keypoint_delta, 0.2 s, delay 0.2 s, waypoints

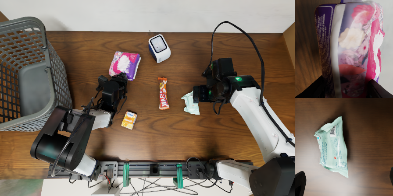R 257 652 237, -1 97 22, 100 0 2, 91. L -103 690 350, 20 39 90, 9 -92 38, 41. Camera 789, 1 94 33, 100 -1 0

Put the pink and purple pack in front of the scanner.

R500500499495501502504501502 L496536490497526493497511490
